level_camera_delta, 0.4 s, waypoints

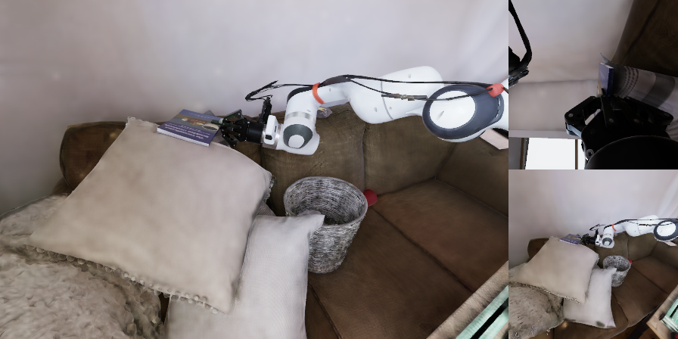R -105 408 851, -99 -9 13, -10 99 -8, 10. Camera 862, 4 57 82, 100 -7 0

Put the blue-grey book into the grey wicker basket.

R604381476543492486490
